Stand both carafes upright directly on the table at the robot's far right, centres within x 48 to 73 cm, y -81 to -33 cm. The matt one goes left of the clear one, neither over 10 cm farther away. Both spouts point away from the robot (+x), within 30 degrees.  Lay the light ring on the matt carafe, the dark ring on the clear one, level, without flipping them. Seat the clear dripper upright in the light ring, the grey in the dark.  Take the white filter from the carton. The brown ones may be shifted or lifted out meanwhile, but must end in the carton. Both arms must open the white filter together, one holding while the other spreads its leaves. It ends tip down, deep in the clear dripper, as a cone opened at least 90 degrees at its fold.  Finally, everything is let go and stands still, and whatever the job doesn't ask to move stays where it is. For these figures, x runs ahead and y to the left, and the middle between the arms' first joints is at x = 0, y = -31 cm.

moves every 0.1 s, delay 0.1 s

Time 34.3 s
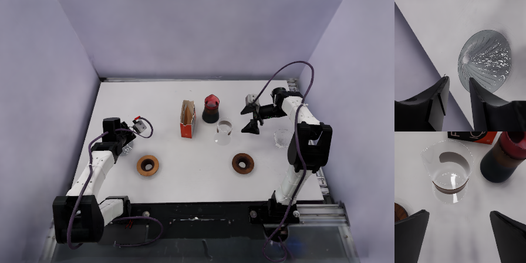C559 R550703385413548508506493600083 L414710369488571570558562447026

R485505499498499505500 L499496502
R486505499498499505500 L499496502
R487506497497499505500 L499496502
R489503497497499505500 L500497501
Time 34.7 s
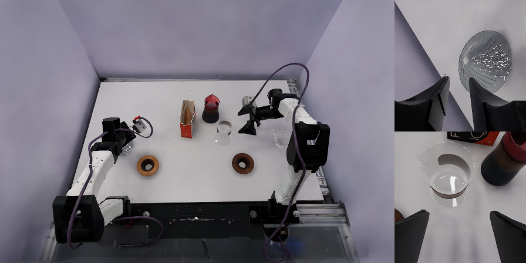C559 R547705385413548508505492600083 L414709370488570570558562447026

R491501497497499505500
R492500496497499505500
R492500495497499505500
R492500495497499505500
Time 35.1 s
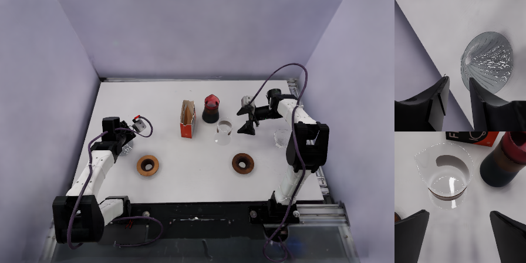C559 R547705386413548509506492600083 L414709370488570570558562448026

R492499494497499505500
R493498496497499504500
R496499497498499503500
R498499498
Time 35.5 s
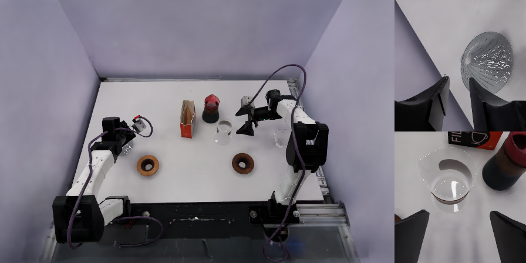C559 R545705385411545507505494600083 L414709370488570570558562448026

hold
hold
R501502500
R501502500
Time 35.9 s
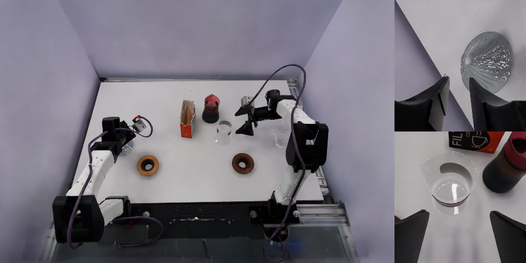C559 R545705385410544507505494600083 L414709370488570570558562448026

R501502500
R501502501
R501502501
R501502501
hold
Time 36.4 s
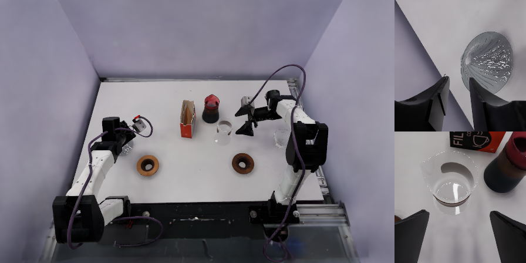C559 R545705384410544507505495600083 L414709370488570570558562448026

hold
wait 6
R490505498499497499500 L501502503499500500507
R478511494498494499500 L503505506497500500507
R470516493496491499500 L502508508496499500505
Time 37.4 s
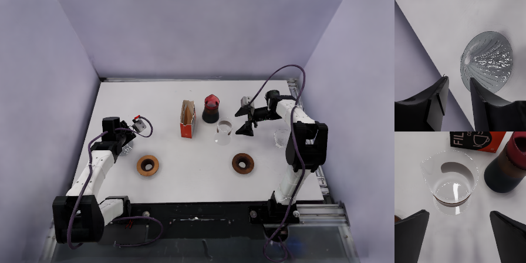C559 R543706384410544505503496600083 L413709370488570570558562447033

R467519494496490499500 L500511510495499500500
R473517497497492499500 L499511510495499500500
R478514500498494499500 L499510510495498499500
R482509501499496499500 L498510511496498499500
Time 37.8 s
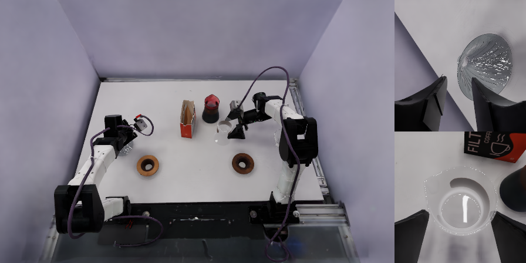C559 R533712381411544492493502600083 L413713372487575565558559444033

R483507502500496499500 L498510510496498499500
R488505502 L497512509495498499500
R493503502 L497511510496498499500
R497501503 L497510511496498499500
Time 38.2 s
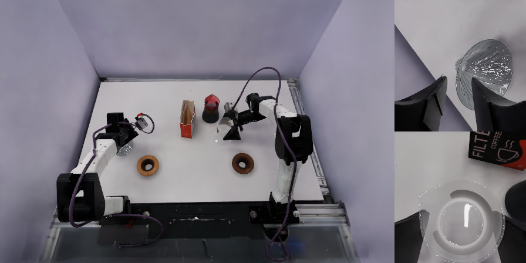C559 R529714381411544489488502599083 L413716375487578561558556441033

R499499503 L497511509496498499500
R499499503500501499460 L497508507498498499500
R499500502500501499460 L497505505
R499500501500501499460 L497502503
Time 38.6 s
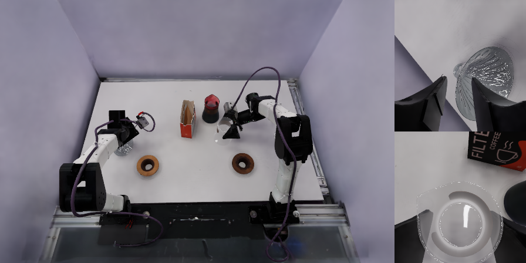C559 R529714382411544489489502599069 L413719376487580558558553439033

R499500500500500499460 L497501503
R500501500501500499460 L498501503
R500501499501500500460 L498501503
L498500503
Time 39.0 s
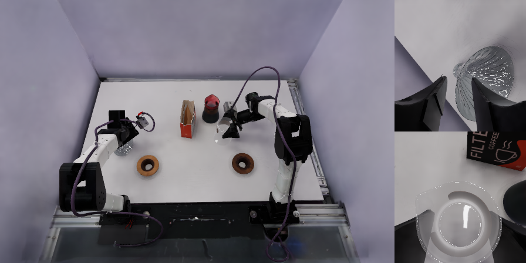C559 R529714382411545490490503599069 L413719376487581558559553439033

L499500503
R501489499 L499499503501499500467
R501477499501501500490 L500499503501500500467
R505474503500508500490 L500499502500500500480
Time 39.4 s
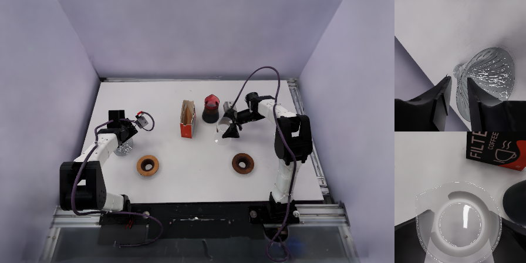C559 R529714382411545490490503599069 L412719377486580559559554441005

R509471507501515500490
R512472510502521501490
R514476514502525502490
R516481520503528503490 L501501499
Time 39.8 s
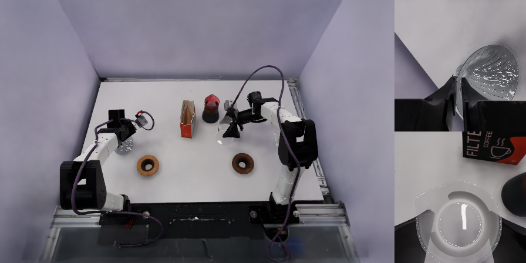C559 R531710381412548502504504600069 L412719378486580559560554441005

R516485525503530503490
R516486526504530503490
R516482528505530503490
R517480529506531503490
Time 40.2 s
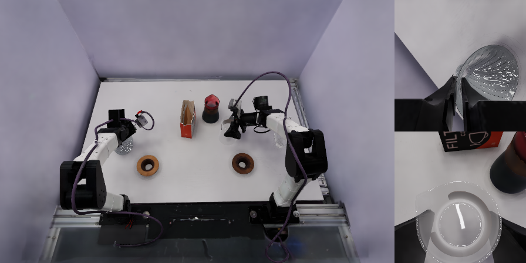C559 R535711384416549524531506595069 L412719378486580558560554441005

R518479529507531503490
R519479529507531502490
R520479528507531502490
R520479528508531502490
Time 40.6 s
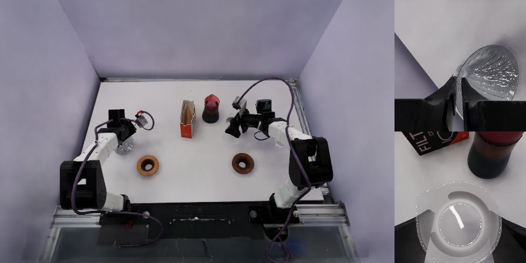C559 R540711388427551546556506583069 L412719378486580558560554440005

R520480527508531502490
R519479526508531501490
R518478526509531501490
R519477526509531501490
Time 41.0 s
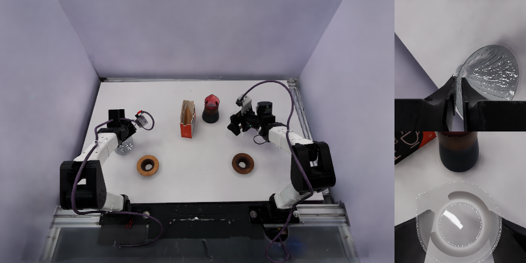C559 R544712392443553563577505564069 L412719377486580558560554440005

R521477526510532501490
R522476526510532501490
R523476525510532501490
R523475524510533501490
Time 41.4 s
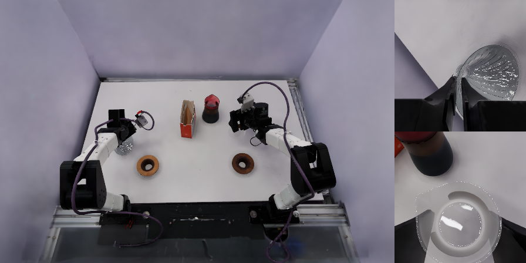C559 R548712396463554576591503542069 L412719377486580558560554440005

R523474524511533501490
R524474525511533501490
R524473527511533501490
R525473529511534501490
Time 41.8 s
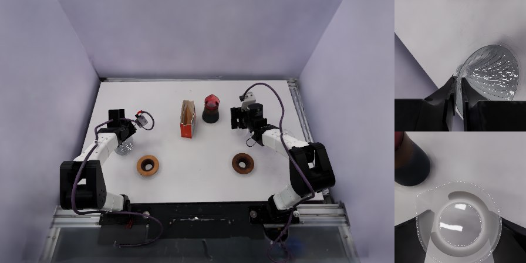C559 R553712398486554583599500516069 L412719377486580558560554440005

R524473529511534501490
R525477526509534501490
R526479523508534501490
R527481521508534500490
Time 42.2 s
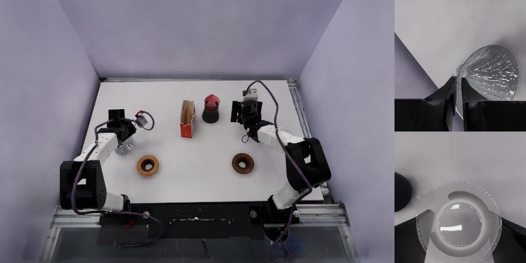C559 R557709403510551585599499489069 L412719377486580558560554440005

R527481520507535500490
R526482518507535499490
R527483517507535499490
R528484514507535499490
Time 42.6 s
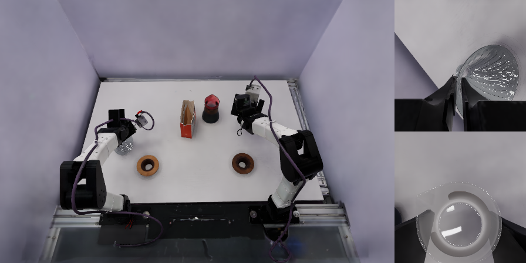C559 R561708409534550580593498462069 L412719377486580558560554440005

R528486511506535498490
R529486510505535498490
R528487509505535497490
R528488506504534497490
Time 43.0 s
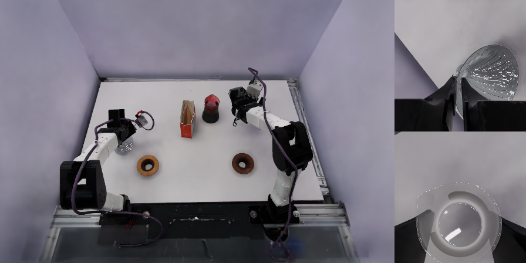C559 R566707414554549568578500438069 L412719377486580558559554440005

R530489504503534496490
R530492500502532495490
R531493497502530494490
R528494492501523493490
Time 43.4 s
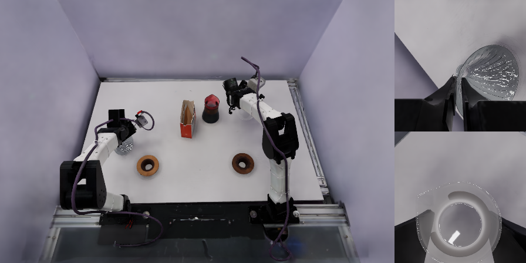C559 R567707418568551553560503420069 L412719377486580558559554440005

R527495490501517492490
R525494490501512492490
R522493495502510492490
R520494499503509492490
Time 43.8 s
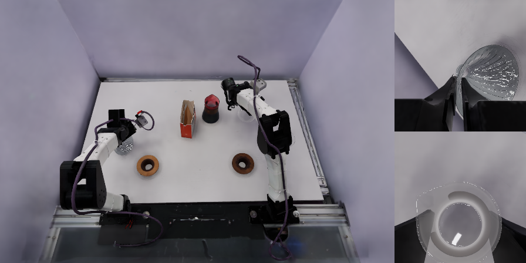C559 R570710416574552544551500414069 L412719377486580558559554440005

R519495501503508492490
R518494501503507492490
R518490501503506492490
R517486502504505492490
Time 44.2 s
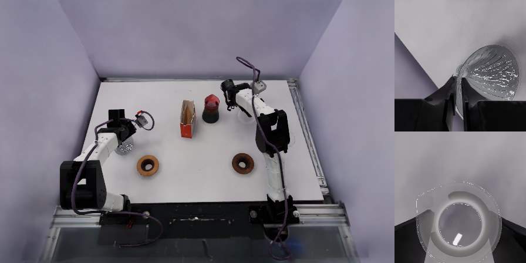C559 R570713415575552541548499412069 L412719377486580558559554440005

R517484502504504492490
R517484502504504492490
R517484502503504492490
R516485502503504493490
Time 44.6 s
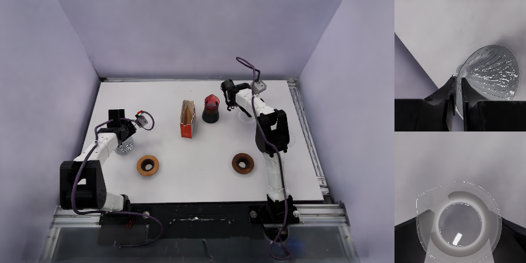C559 R572712416576550540547500412069 L412719377486580558559554440005

R512488501503503494490
R507493500502502495490
R502497499
hold
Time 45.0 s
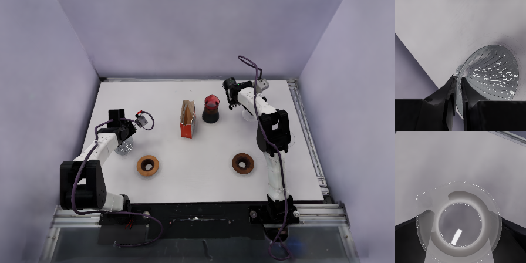C559 R575709416580545539544500410069 L412719377486580558559554440005

R498501499
R498502500
R499502500
R499502500
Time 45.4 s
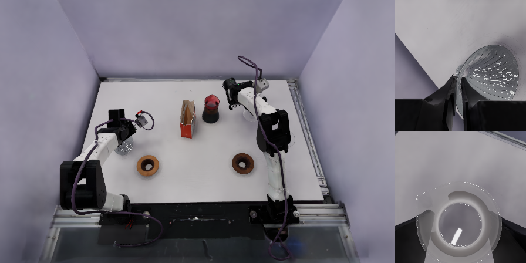C559 R575709416581544539544499410069 L412719377486580558559554440005

R499502500
R499502500
R499502500
R499502500
R499502500
R499502500
R499502500
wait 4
R500506501 L501489499
R500512501 L503477499
R501516501 L513467496501501495496
R501519500499499501490 L521458495503501491496
R501517500 L522456499507501491496
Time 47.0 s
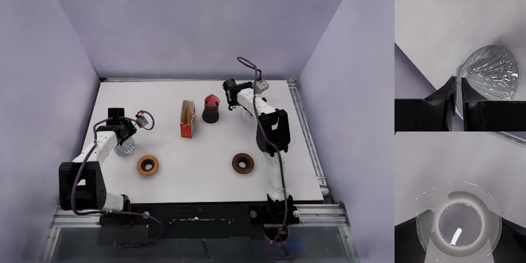C559 R575711416581544539544500410069 L415716374492584553562546436005

R501511501 L528456500508502489496
R500507501 L531461498507502487496
R500505500 L534464497506502486496
R500505499497499501516 L538465497505502485496
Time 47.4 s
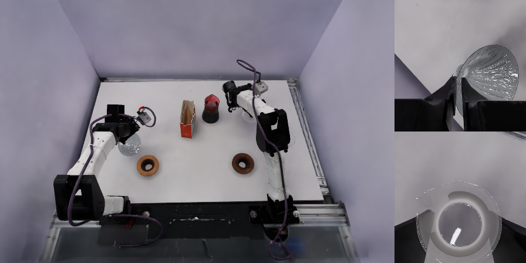C559 R575713417580544540544502410069 L426708371506584554565538434005

R500505498497499500516 L540467497505501484496
R500505498497499500516 L540470498504501485496
R500504498 L541475497503501484496
R500504498 L543478497502501484496
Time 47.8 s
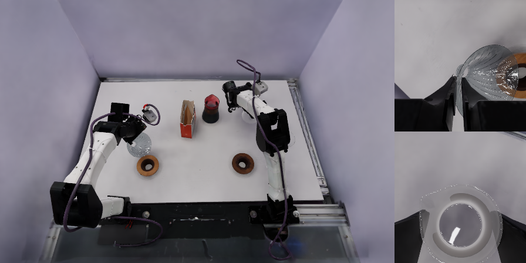C559 R575713417580544540544501410083 L439704367522583551568524431005

R500504499 L542480498502501484496
R494500495499498501500 L544482498501501484496
R487495492500496501500 L545484499500500484496
R482491490501495502500 L545485500500500484496
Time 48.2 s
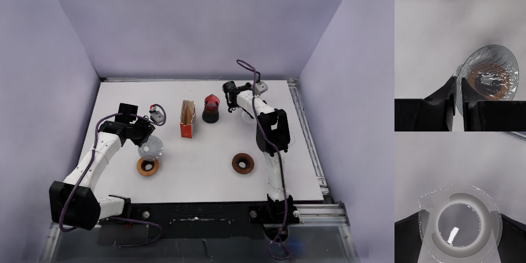C559 R575715416581544539545498411083 L452704362535583543568509428005

R476481490503494503500 L546488500499501484496
R471470491505493504500 L547491501498501484496
R471465490506493504500 L548493503498501484496
R474468484506491504500 L550495504498501484496
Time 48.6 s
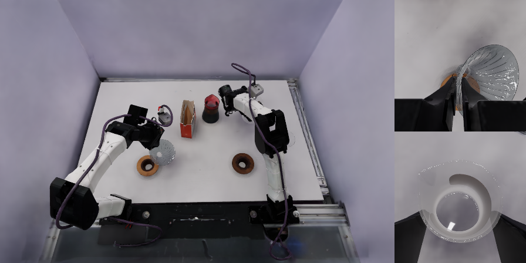C559 R569713413578545544550498414083 L465705356547581534567492426005

R477474477504489504500 L551496504497501484496
R478479473503487504500 L551497503496501484496
R478481474505485506492 L551500502495501485496
R479485473505483507492 L552501502494501485496
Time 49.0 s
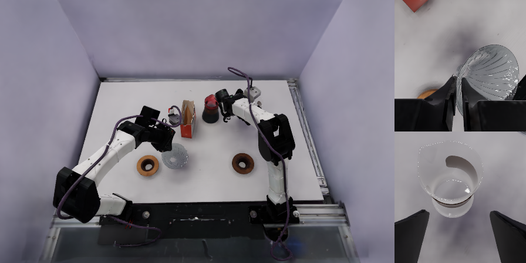C559 R564710404572546552560497420082 L479707353558578523563476426005

R481490472505482508494 L551501502494501486496
R480491472505480508494 L550503502493502487496
R477493471504478509494 L548503502493502488496
R478492477504480508495 L542500505496501489496
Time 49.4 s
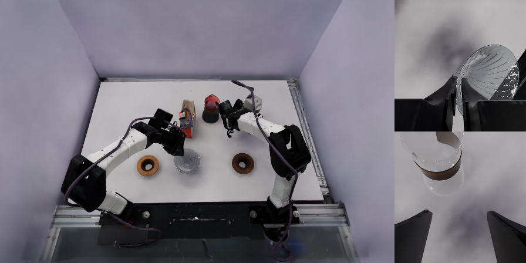C559 R562712391561549563573498431071 L491713348564577510559460430005

R476493476504479509494 L534498510500500490496
R476494474503479509494 L528497514504500490496
R478497474502481507500 L522497516506500491496
R477495472502479508493 L518496515507500492496
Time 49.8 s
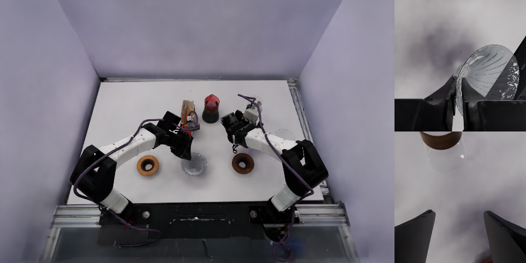C559 R558713380546552572584501446066 L497716347567574505557453433005

R477496471502479508494 L514495512507500494496
R480499471501480507500 L511494510507501495496
R478498470501480507495 L509495509506501495496
R477499468501479507495 L508495508506501496496
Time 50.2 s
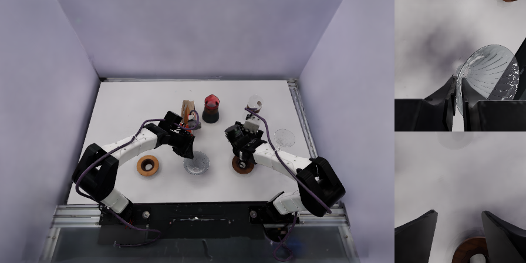C559 R555713370530555578592503462059 L498716348568573505556452433005

R479501470500480506500 L508495509506501496496
R479500467500479506500 L507496508505500497496
R479500467499479507500 L505497506504500497496
R480502468498481506500 L503498504503500498496
